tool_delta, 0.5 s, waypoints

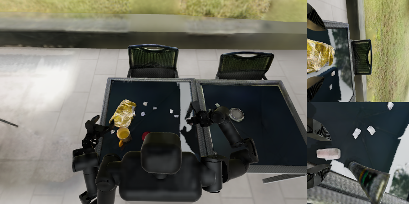R 285 1167 550, -19 90 39, 90 0 44, 54. L -300 994 489, 27 30 91, 96 -2 -28, 94. Camera 1223, 0 86 52, 100 0 0

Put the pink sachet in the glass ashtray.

R499496508500496500500
